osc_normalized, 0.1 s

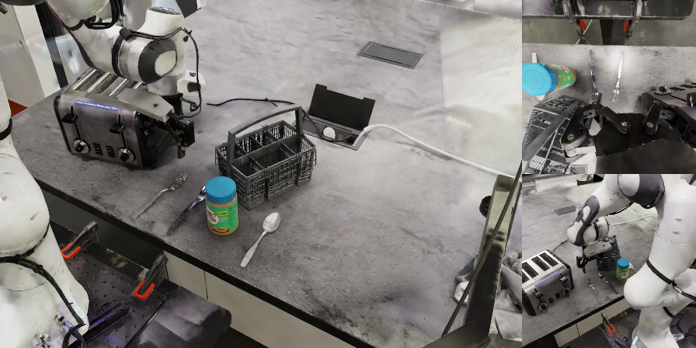R 430 36 135, -15 3 -99, 3 100 3, 88. Camera -271 -612 870, 66 36 -66, 48 -88 0

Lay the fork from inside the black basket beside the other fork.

[0.004, 0.004, -0.001, 0.000, 0.000, 0.000, -0.99]
